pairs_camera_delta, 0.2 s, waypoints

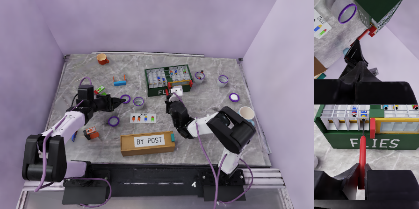R 64 -25 1026, -19 -70 68, 98 -15 12, 12. L -168 -21 941, 57 -23 79, -5 -97 -25, 0. Camera 965, 2 -51 -86

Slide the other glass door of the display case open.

R: position x=+2 y=-1 z=-6 rotation rx=+0.5 ry=+0.0 rz=+0.1 grip=-12 | L: position x=+0 y=+0 z=+0 rotation rx=+0.1 ry=+0.0 rz=+0.1
